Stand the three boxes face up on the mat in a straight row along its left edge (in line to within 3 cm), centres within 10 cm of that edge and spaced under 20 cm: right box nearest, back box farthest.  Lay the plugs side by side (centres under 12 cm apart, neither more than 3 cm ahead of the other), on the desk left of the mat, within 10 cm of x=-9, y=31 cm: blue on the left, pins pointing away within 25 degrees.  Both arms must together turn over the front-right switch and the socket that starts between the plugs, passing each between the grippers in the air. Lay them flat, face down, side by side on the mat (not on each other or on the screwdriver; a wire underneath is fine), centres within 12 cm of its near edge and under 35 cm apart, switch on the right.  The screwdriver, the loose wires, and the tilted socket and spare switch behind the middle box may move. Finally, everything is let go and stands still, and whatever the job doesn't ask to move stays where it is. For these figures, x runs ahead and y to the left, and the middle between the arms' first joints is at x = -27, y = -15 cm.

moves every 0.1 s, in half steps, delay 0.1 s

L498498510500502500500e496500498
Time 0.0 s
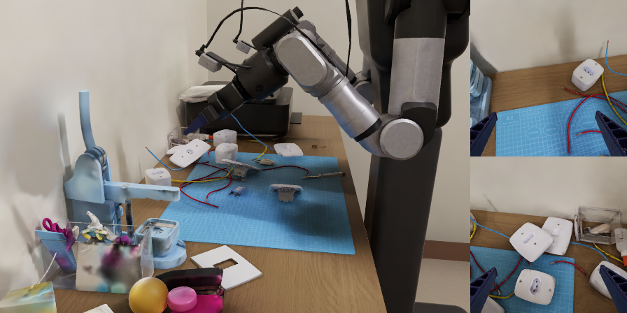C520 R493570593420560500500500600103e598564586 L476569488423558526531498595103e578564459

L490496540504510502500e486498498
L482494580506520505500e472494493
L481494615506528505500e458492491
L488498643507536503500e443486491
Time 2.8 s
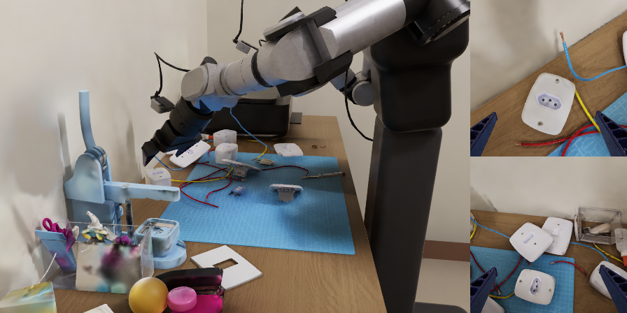C520 R493570593420560500500500600103e598564586 L450602524449571549569500572103e527524447

hold
L496516505500500500493
L492532512500498500493
L490540511
L490536506
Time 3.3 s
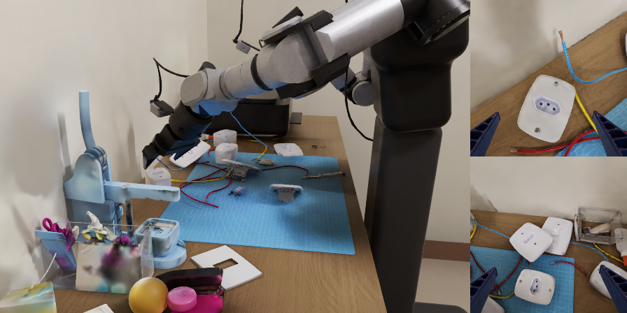C520 R493570593420560500500500600103e598564586 L449605527449570549569500572097e527526451

L490530502
L491522505
L494516504
L495512502
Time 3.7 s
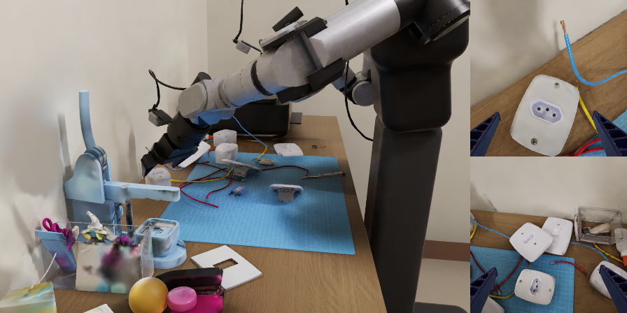C520 R493570593420560500500500600103e598564586 L447611528448571549569500573097e527529456

L495510502
L495510502
L495510502
L495510502
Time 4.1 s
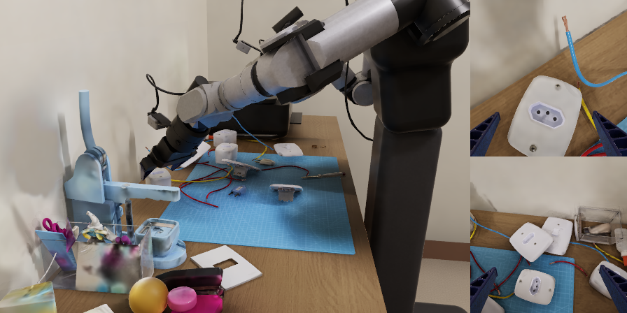C520 R493570593420560500500500600103e598564586 L446614529448571548569500573097e527530460

L495510502
L497506501
hold
hold
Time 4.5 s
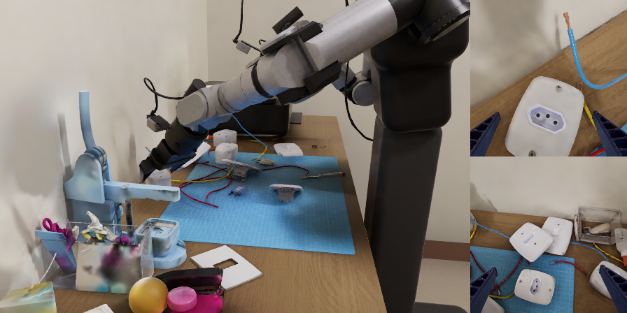C520 R493570593420560500500500600103e598564586 L446615529448571548568500573097e527531461

hold
L500500500499500502460
L500500500500500500460
L504500502501502498460
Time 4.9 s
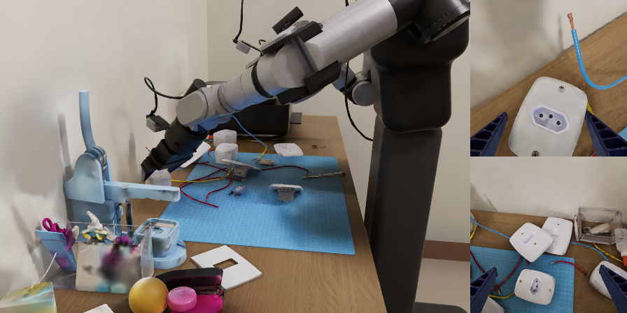C520 R493570593420560500500500600103e598564586 L445615529448571548568501573076e527531461

L500500500500500500460
L499500497499500502460
L500500500500500500460
L504474500
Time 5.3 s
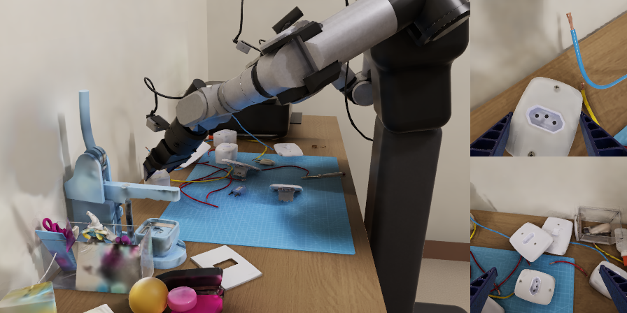C520 R493570593420560500500500600103e598564586 L445615529448571548568501573069e527530460

L505448498
L511438476501486503490
L524446454502472501490
L536470442502468501490
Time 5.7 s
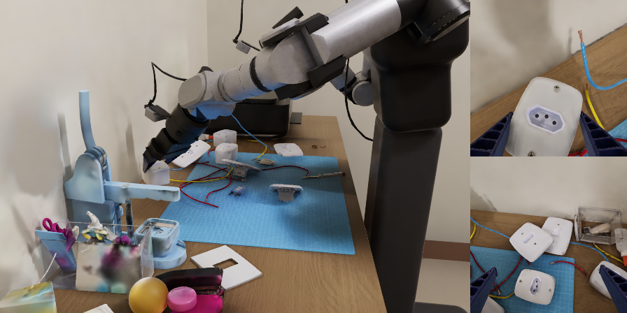C520 R493570593420560500500500600103e598564586 L446606523444571542561501579069e527527452

L536488446502470501490
L531500468503480499490
L522496462502478501490
L525496448502470501490
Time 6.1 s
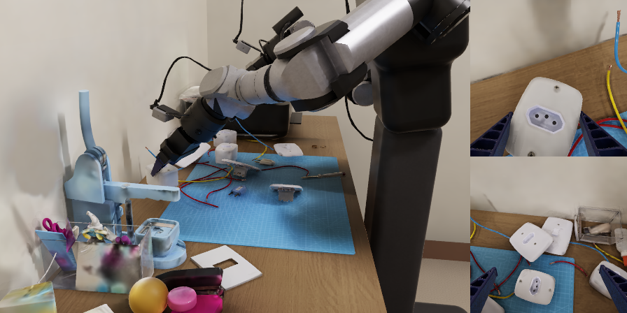C520 R493570593420560500500500600103e598564586 L452604510435571528540501591069e533531441

L522500462503480499490
L522498464503480499490
L523494447502470501490
L522498462500478500490
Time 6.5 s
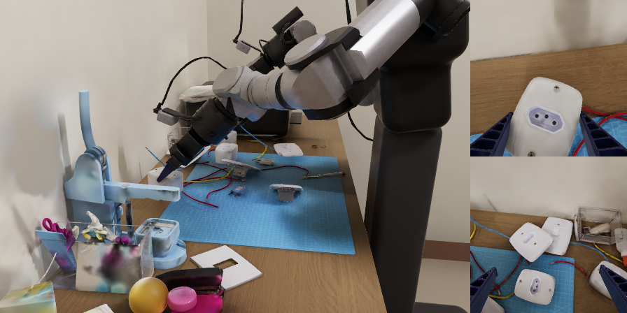C520 R493570593420560500500500600103e598564586 L457604498431571514521501598069e537533436

L522498464502480501490
L523494447502470501490
L520500457500478500490
L519496465502480501490
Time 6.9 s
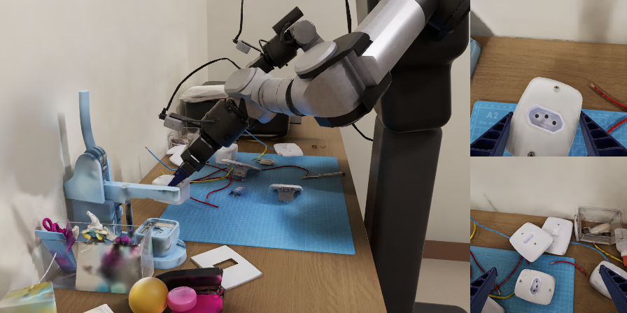C520 R493570593420560500500500600103e598564586 L460605489430571503505501600069e541535433

L526496446502470501490
L520496458501478503490
L514508469502484501490
L514516467502482501490
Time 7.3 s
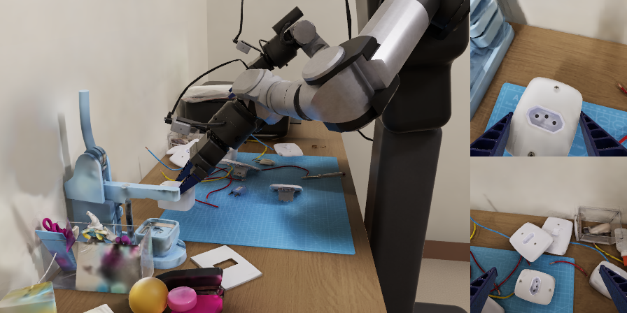C520 R493570593420560500500500600103e598564586 L465605480430571491488500599069e544537432

L515518467500482500490
L510514474500488500490
L503516484500494500490
L500520491
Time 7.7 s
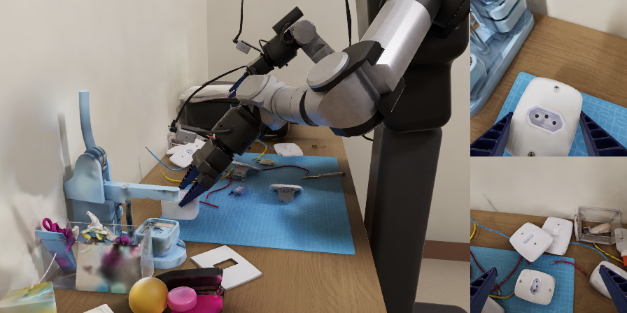C520 R493570593420560500500500600103e598564586 L467608475431571485478500598069e546539431

L500520496
L501516494
L501514494
L500514496
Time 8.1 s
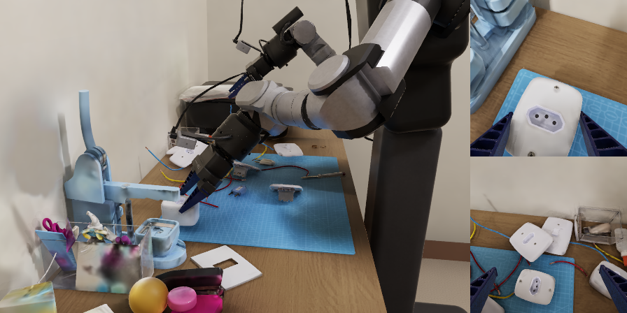C520 R493570593420560500500500600103e598564586 L467611474431571485478500598069e547540432

L500514496499498502490
L501514494
L503512495
L500506496
